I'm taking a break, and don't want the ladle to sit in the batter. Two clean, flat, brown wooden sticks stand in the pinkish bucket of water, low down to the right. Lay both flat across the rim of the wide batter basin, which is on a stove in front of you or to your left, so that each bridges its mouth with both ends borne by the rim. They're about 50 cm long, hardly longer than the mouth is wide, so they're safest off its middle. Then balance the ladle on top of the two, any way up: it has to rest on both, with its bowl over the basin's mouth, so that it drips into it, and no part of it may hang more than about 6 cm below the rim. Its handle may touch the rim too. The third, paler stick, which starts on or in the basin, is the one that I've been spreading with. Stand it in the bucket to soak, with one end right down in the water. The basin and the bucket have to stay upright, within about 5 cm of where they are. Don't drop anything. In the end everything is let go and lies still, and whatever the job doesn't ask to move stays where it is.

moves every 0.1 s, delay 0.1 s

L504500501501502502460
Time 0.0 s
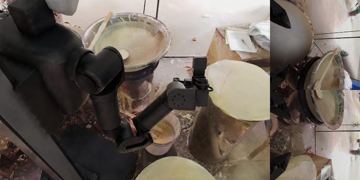C552 R562689418505560580600498496093e487682342 L366690516562559552564500424093e341679406

L509499501503504504460
L520498503506509508464
L528498504508513511481
L535498505510517514494e480490509
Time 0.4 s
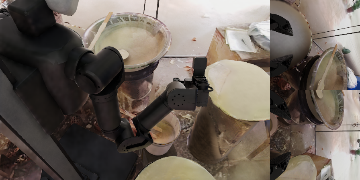C552 R562689418505560580600498496093e487682342 L372689517562560551557510419054e339678407

L537499506511519516500e477488514
L537500506511520517500
L536501507511519517500
L534501507511519517500
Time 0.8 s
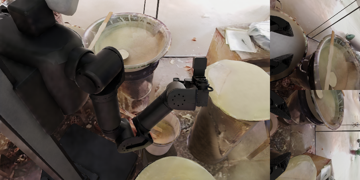C552 R562689418505560580600498496093e487682342 L386688520559566545529535411051e331674413

L533501506512520517500
L530500505512520517500
L528500504511520517500
L525499505512519517500
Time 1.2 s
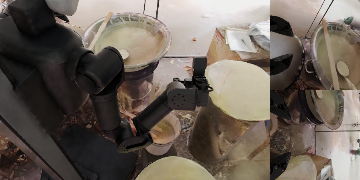C552 R562689418505560580600498496093e487682342 L399688523554573541493553416051e325667424

L523499504512519517500
L520499502512519517500
L517498503512519517500
L514499502512519517500
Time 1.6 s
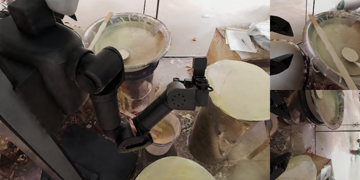C552 R562689418505560580600498496093e487682342 L408687524547578541457561433051e321659435

L512499503512518517500
L511499502512518518500
L511499502512518518500
L514500502512518517500
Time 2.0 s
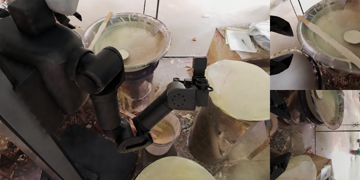C552 R562689418505560580600498496093e487682342 L413687525538581544427556460051e321651445

L517502502512518517500
L525502501513518518500
L532502500513517517500
L541503497512517515500
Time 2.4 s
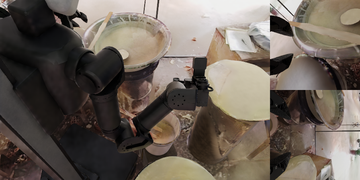C552 R562689418505560580600498496093e487682342 L421688526528581551408538491051e327649454

L545503497511516514500
L543502496509513511500
L538501497507511509500
L526501498504507506500
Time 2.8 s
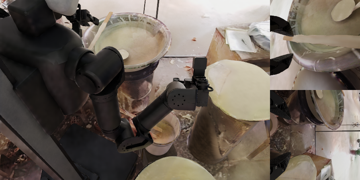C552 R562689418505560580600498496093e487682342 L437689525524578558403519516051e341652461

L517500499503504503500
L507500500
L502501499
hold
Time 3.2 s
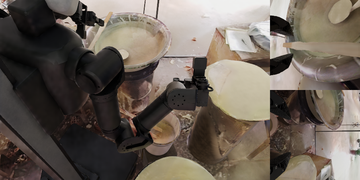C552 R562689418505560580600498496093e487682342 L443689525524576560403514522051e347653463

hold
L500505501
L500509502499501501500
L501519506
L504525510
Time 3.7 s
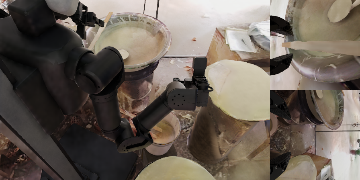C552 R562689418505560580600498496093e487682342 L443692526524577559403513522051e347654463

L505525512
L505523511
L504515508
L502508505
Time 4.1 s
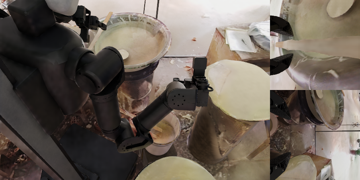C552 R562689418505560580600498496093e487682342 L445700531524577559403513522051e350655463

L502503503
hold
hold
hold
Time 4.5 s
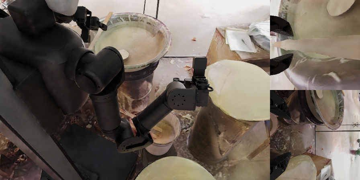C552 R562689418505560580600498496093e487682342 L445702532524577559403513522051e351655463

hold
R500500500500500500460 L500500500500501500460
R500500500500500500460 L500500500500501500460
R500500500500500500463 L499500500500500500460
R500500500500500500481 L500500500500500500474
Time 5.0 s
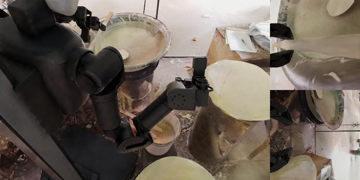C552 R562689418505560580600498496063e487682342 L446702532525577559404513523028e351655463

R500500500500500500494 L500500500500500500474
L500500500500500500474
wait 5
L500493500499500499490
L500487500
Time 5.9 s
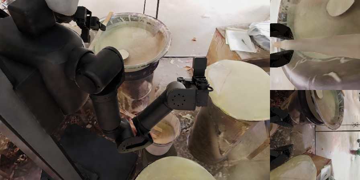C552 R562689418505560580600498496050e487682342 L446702531525577558404514523028e350655463

R494500503502500502500e502497487 L500479501500504493490
R488500507503499504500e500497484 L500474501499508488490
R473500513506497509500 L498477495498510486490
R461498521510497514500 L502480488497513483490
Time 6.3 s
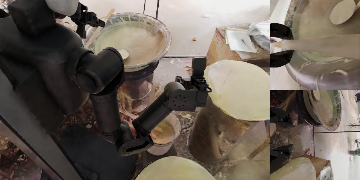C552 R558688420501557582600503496050e486682339 L447693530539575554408526531028e344652463

R451495528512496518500e482504506 L507480474495516482490
R445491533513495520500e482503505 L509476466495517482490
R444490533512494522500 L514471456495519483490
R445488535512493522500 L516469452494519484490
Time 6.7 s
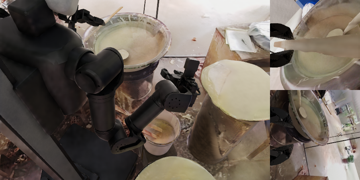C552 R538686431483539590595530505050e479683342 L452683517570563535430552548028e332647460

R447483538512493522500 L518465452494518483490
R449482537510492522500 L518465454495518483490
R451481537509491522500 L515467458495518482490
R453479540509491523500 L512469463494518481490
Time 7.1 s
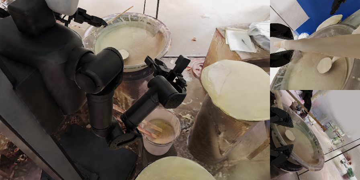C552 R516679447464515592579557522050e476684347 L460669497590543507461571559028e328646458

R457475542508489523500 L509473468494517482490
R461473543508488523500 L507474470495516484490
R472469541508487520500 L506477475496513487490
R481470536507486518500 L505479479496510490490
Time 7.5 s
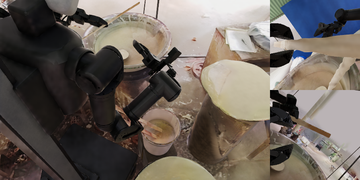C552 R499668464449489585551576540050e480684356 L463657482596519480496581558028e331648458

R493463530506485517500e534491539 L503486484498507494490
R500462524504484516500e542485537 L502491489499505496490
R506469517502487511500 L501495495499502498490
R503473512501488510500
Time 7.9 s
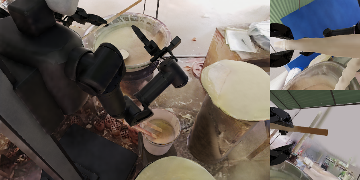C552 R496655475437470572522582553050e492680370 L464652476595510471508583556028e333650459

R502481508500492507500
R501487506500496504500
R500494502e511497498
R501498501e509499494
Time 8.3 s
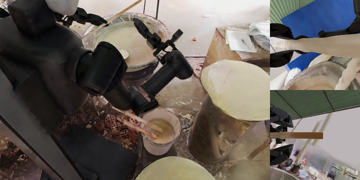C552 R497647478433464565509583556050e498676378 L465652476595510471508583555028e333650459

R500504499
R499502500
hold
hold
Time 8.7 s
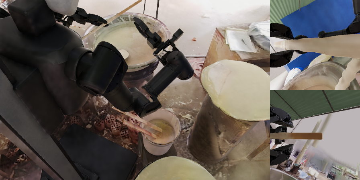C552 R497647478433464565509583555050e500676377 L465652476595510471508583555028e333650459

R495498504
R491496508
R483489516
R478485522e492498514
R476483522e494497512
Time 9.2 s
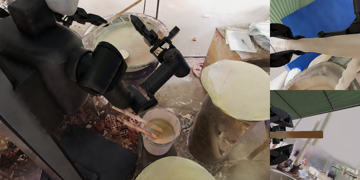C552 R492645483433464565509583555050e496676380 L465652476595510471508583555028e333650459

R477488520
R484490515
R490492509
R496496504e506499498
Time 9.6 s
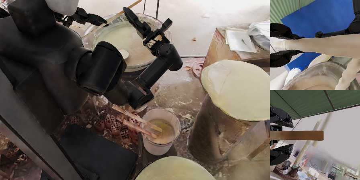C552 R484641490433464565509583555050e494675385 L465652476595510471508583555028e333650459

R499498501e508500495
R500503500
hold
hold
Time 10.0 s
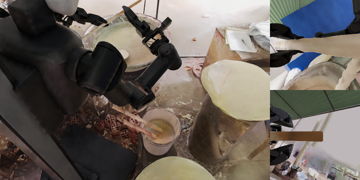C552 R484640490433464565509583555050e495675384 L465652476595510471508583555028e333650459

hold
R500501500500500500460
R500500500500500500460
R500500500500500500460
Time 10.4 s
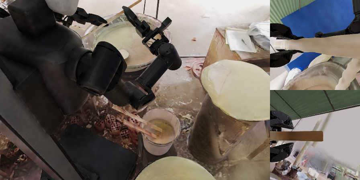C552 R484640490433464565509583555034e495675384 L465652476595510471508583555028e333650459

R500500500500500500473
R500500500500500500473
R500500500500500500473
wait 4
L500500500500500500524
L500500500500500500524
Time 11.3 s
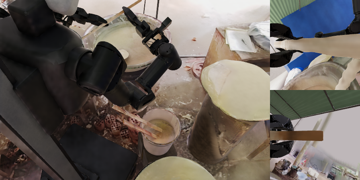C552 R484640491433464565509583555028e495675384 L465652476595510471508583555029e333650459

L500501500500500500520
L500501500500500500508
hold
hold
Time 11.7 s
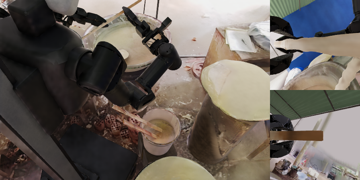C552 R484640490433464565509583555028e495675384 L465652476595510471508583555050e333650458

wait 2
L494499502
L487498504
L472497510
Re513500490 L461497513
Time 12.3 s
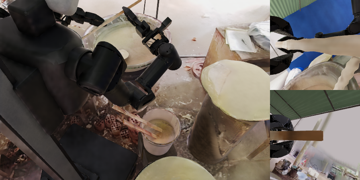C552 R484640490433464565509583555028e495675384 L461651477595509470509583555050e330648458

R504497496e517500486 L460498515
R505499491 L464499513
R513489484501501499490 L476499509
R519483478502503498490 L485500507
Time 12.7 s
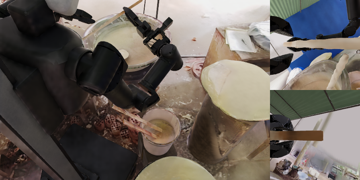C552 R485639488433465565509583555028e500675380 L446649482595509470509583555050e322641455

R525480470501503496490e526497473 L493500503
R528479465499502494490e535493468 L497501502
R531484460495502489490
R533483455494502487490
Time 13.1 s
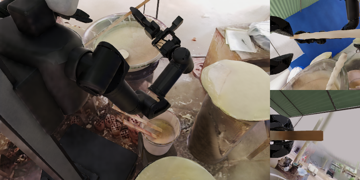C552 R495632475432471567517583553028e509673370 L443649483595510471509583555050e320639455

R539490458493504484490e551470450
R538501464491506483490e549463442
R538516471489509481490
R541523477489511480490
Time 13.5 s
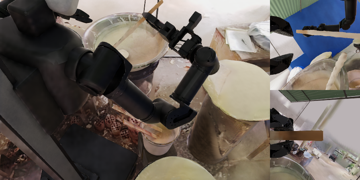C552 R510631458433496574541581541028e526662353 L443649483595510471508583555050e320639454

R545529484491513480490e514477461
R547533490493514480490e507482462
R542542494493513479490
R540543499494513480490
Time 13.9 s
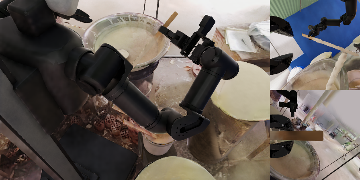C552 R530646453452525584570568520028e530655338 L443650483595510471508583555050e320639454

R534544504495512480490e494497476
R529546507494511479490e493498477
R520554508493511479490
R515552513495511479490
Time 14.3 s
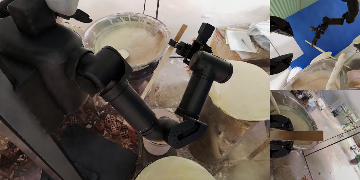C552 R548666454482544588591542498028e527656331 L443650483595510471508583555050e320639454

R505548514496510482490
R498543514497510483490
R493534513498508487490
R489526511499505491490
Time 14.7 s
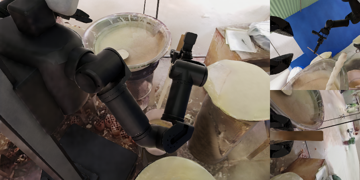C552 R555685459512551585597513478028e519663329 L443650483595510471508583555050e320639454

R492516509500503494490
R490511506500501497490
R493504505e495504501
R493501504e497503501
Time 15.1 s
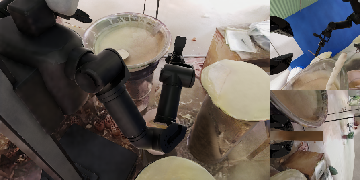C552 R554691461522550584596504473028e515666329 L443650483595510471508583555050e320639454

R494498504
R494497503
R494498503
R496500502
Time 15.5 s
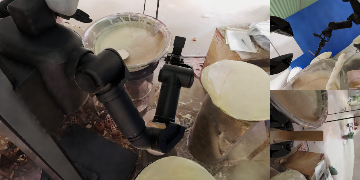C552 R553691461521550584596504473028e514667329 L443650483595510471508583555050e320639454

R498500501
hold
hold
hold
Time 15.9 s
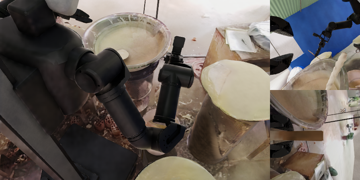C552 R553691461521550584596504474028e514667329 L443650483595510471508583555050e320639454

R498506497501500500490
R497512493
R494529484502500500490
R493539478504500499490
R489552472501500501490
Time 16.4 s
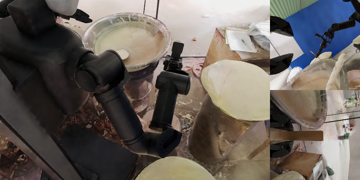C552 R552696459522544587596504474028e509667323 L443650483595510471508583555050e320639454

R489553473501500501490
R491550477502500500490e469507488
R490551478e470509494
R491550484500501501490
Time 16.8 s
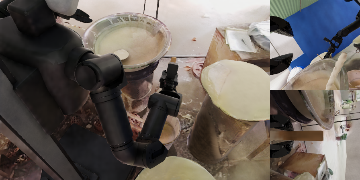C552 R548715449522541589597504475028e498669316 L443650483595510471508583555050e320639454

R492549488
R490550493498500500490
R491547497
R492543501498499500490
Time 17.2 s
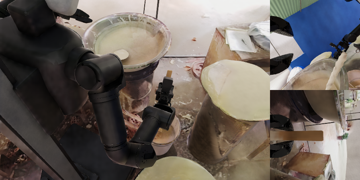C552 R545734445523541588596503474028e491673318 L443650483595510471508583555050e320639454

R493543502496499500490
R494538504497500499490
R494535505497500500490e494511522
R495534505497500500490
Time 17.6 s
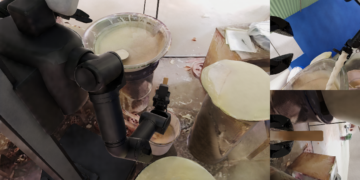C552 R543751445522545587597501474028e490677326 L443650483595510471508583555050e320639454

R496530506498500500490
R496523504498499500490
R497515504
R500506503
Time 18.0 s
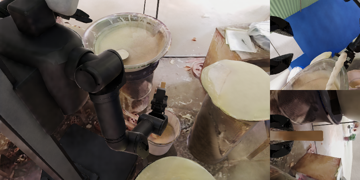C552 R541762447522547585597500475028e489680333 L443650483595510471508583555050e320639454

R499502502
hold
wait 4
R500501500499500500523
R500501500499500500523
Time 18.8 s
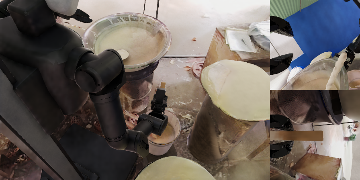C552 R541763447522548585597500475029e489680334 L443650483595510471508583555050e320639454

R500499501500500500520
R500499500500500500508
hold
hold
